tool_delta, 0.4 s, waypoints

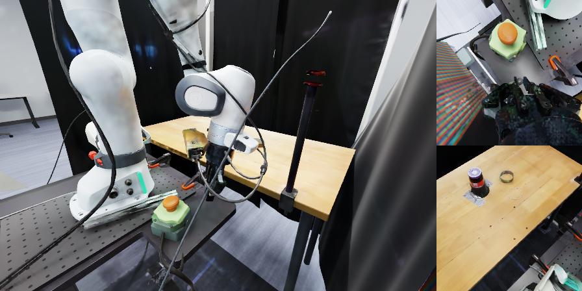R -27 339 432, -23 97 -5, -23 0 97, 19. Camera 383, 0 39 92, 100 0 0

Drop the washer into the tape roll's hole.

R510505498500502501481
